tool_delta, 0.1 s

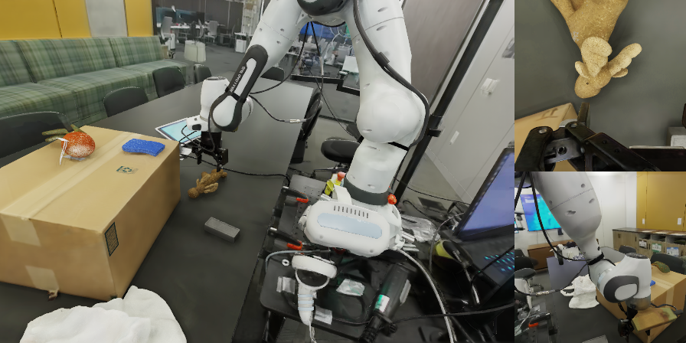R -118 527 855, -1 100 1, 91 2 -42, 84. Camera 685, 7 52 85, 99 -14 0

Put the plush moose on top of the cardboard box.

R554462529497499492501
